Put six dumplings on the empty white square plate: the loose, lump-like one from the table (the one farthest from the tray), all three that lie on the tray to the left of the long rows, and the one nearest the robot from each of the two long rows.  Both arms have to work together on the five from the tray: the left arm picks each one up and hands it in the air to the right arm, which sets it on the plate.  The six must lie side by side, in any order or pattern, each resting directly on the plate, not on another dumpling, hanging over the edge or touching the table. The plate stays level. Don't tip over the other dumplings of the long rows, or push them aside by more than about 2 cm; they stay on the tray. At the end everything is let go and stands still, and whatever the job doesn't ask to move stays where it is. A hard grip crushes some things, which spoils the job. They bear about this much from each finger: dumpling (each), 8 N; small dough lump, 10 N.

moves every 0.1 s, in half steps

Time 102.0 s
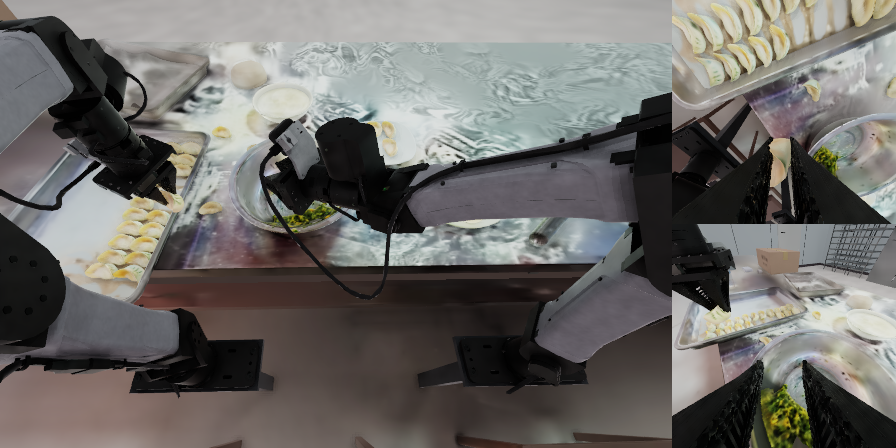C557 R469591339420534549552500585043 L426597330503600507543492590019

R450478461507498510500 L549482542491500500500
R441476479507500512500 L549484537491498500500
R432478495507502512500 L552482538489498501500
R420482499507502512500 L562482549487502500500
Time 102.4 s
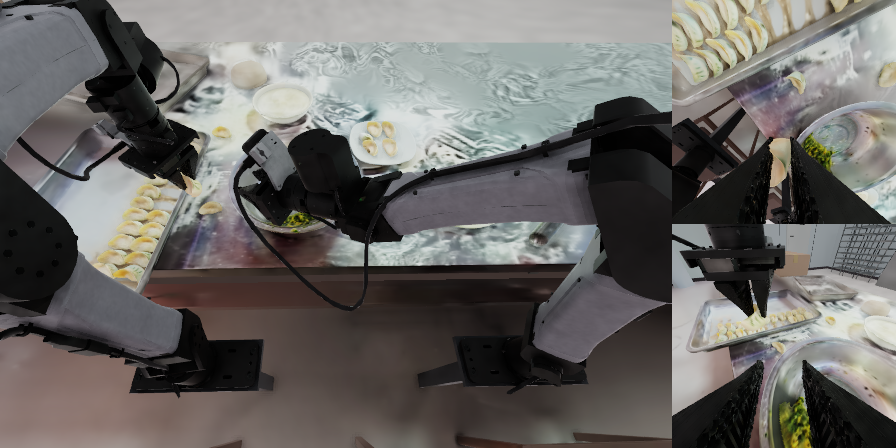C557 R459591334417532546548500588043 L433595337502600505547495588019

R439484491506500511500 L551486537488500499500
R451484501505504509500 L531492515490496498500
R460484514505506509500 L517492498493492499500
R458484520505506509500 L512492498493492499500
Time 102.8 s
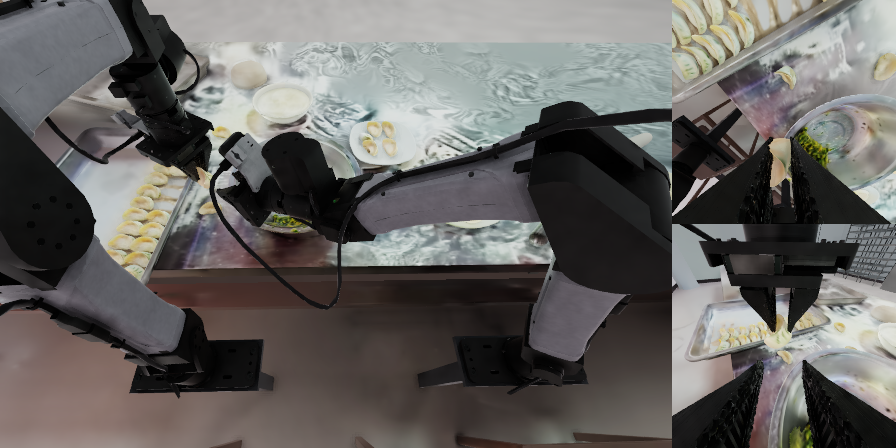C557 R450592335415530544546499589043 L437595340502600502548498588019

R465490516503506505500 L513492500496494500500
R473492512503506505500 L514490501496496500500
R478488509503506505500 L513492502
R481492508502506504500 L513494502
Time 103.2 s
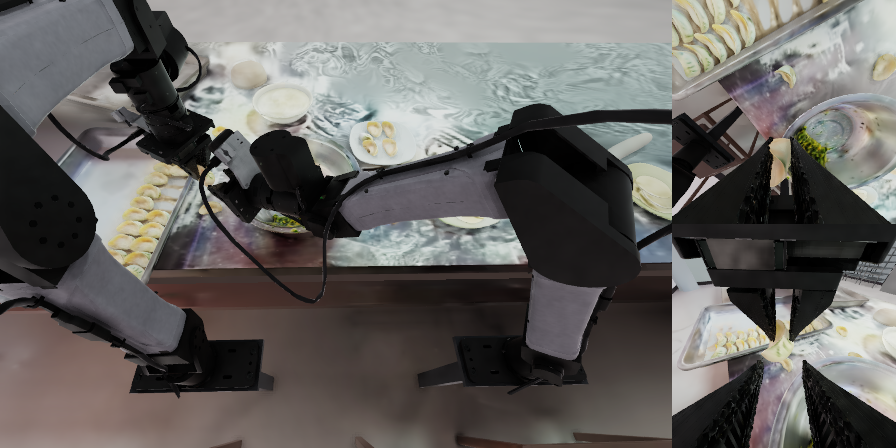C557 R446593337415528544546499589043 L437594341501600501547498588019

R481494508502506504500 L509500500
R481496508502506504500 L504502498
R481498508501506502500 L502500499
R487498505501506502500
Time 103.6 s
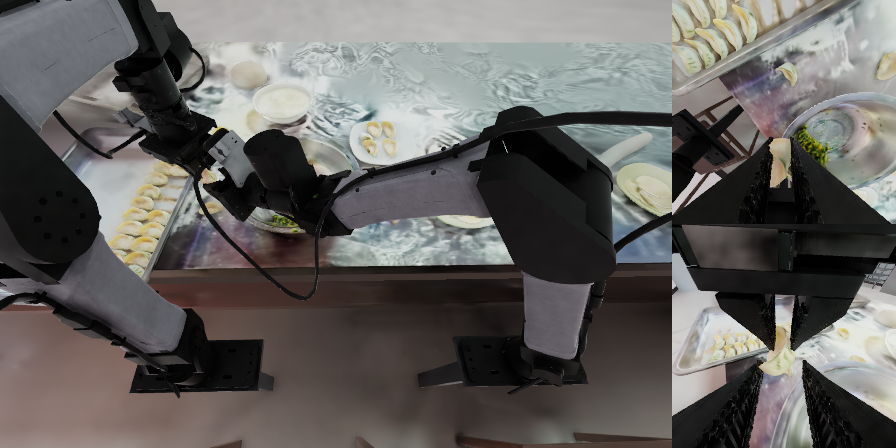C557 R444593338415528544546499589043 L438594340501600499546500589019

R492494502501506502500
R497494499500506500500
R497494499500506500500
R497494499500506500500
R497496499500506500500
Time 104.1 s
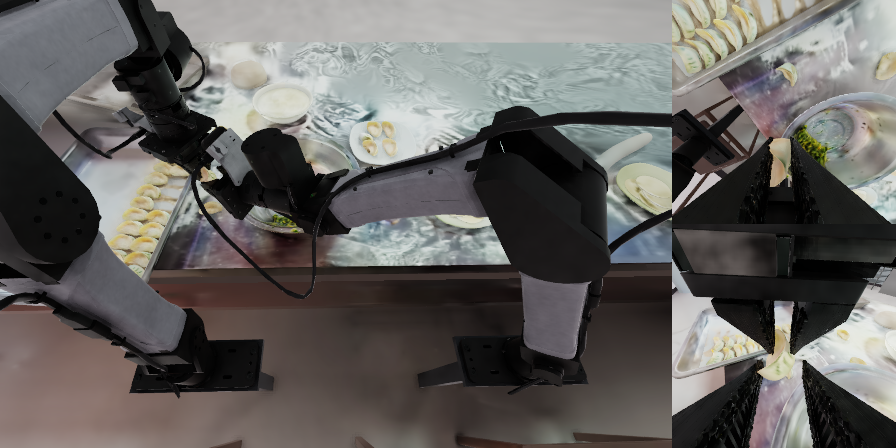C557 R443592339415527545547499588043 L438594340501600499546500589019

hold
hold
hold
hold
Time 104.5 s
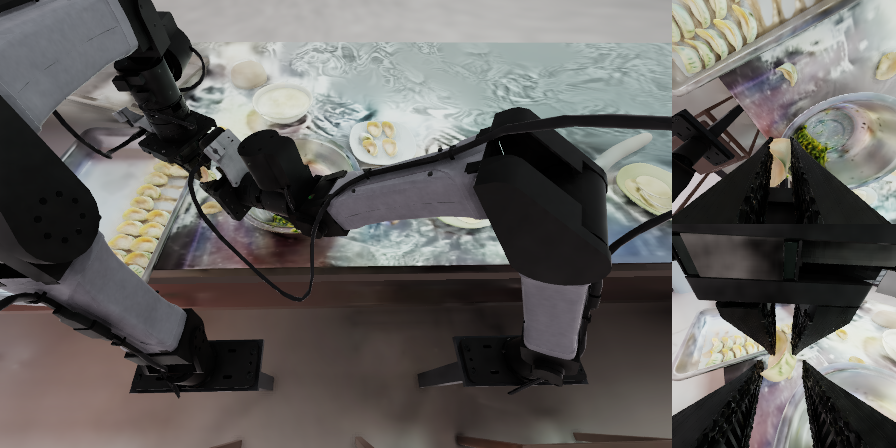C557 R443592338416527547548499588043 L438594340501600499546500589019

hold
hold
hold
R499500498495512503495
R497500495489524506495
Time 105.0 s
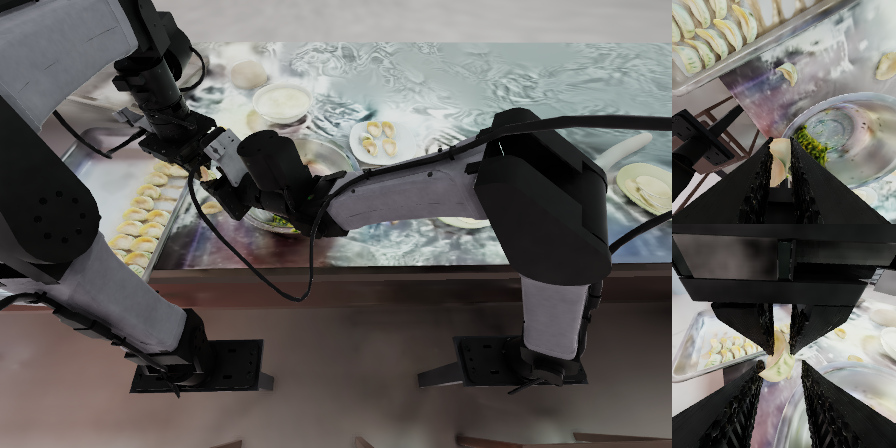C557 R443592338417527549551501586040 L438594340501600499546500589019

R497500495489522506495
R501502497493514504495
R506506508496510502495
R507506510498506501495
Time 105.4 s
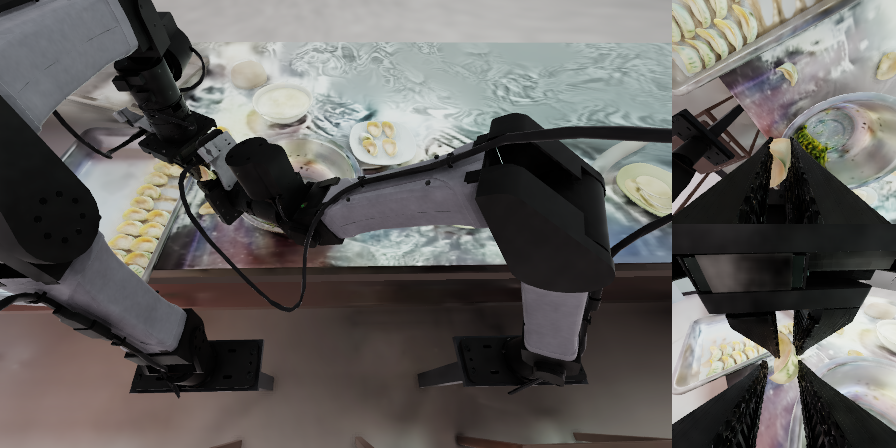C557 R442591337420527553557504582033 L438594340501600499546500589019

R505506506500504500495
R503506505500502500495
R503506505499500498495
R502506504499500498495
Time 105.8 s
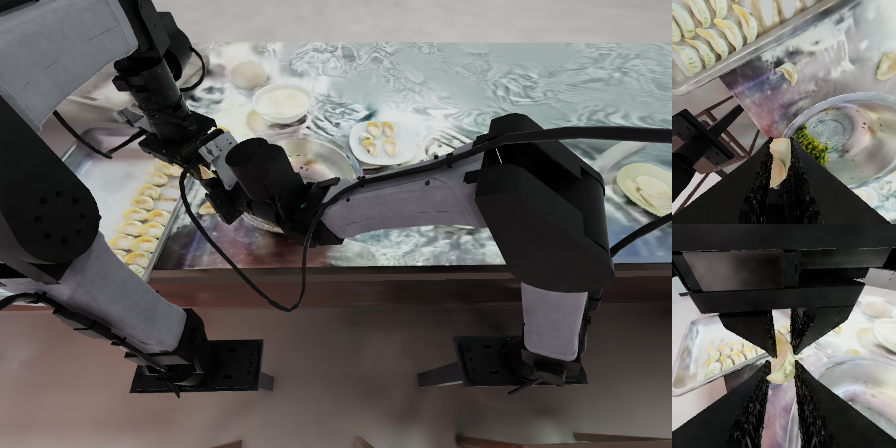C557 R442592338421527555558505582026 L438594340501600499546500589019

R501506502500500500495
R500504500500500500495
R500504500500498500495
hold
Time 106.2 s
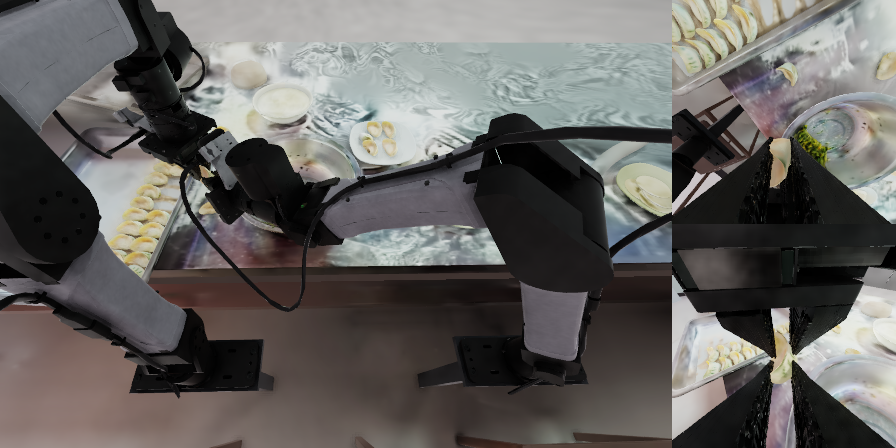C557 R443592338421527555558504581020 L438594340501600499546500589019

R499504498
R498504496
R500504496
R501502497
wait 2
R500502496
R500504496
R501504497
L501500502502500499521
L501500502502500499521
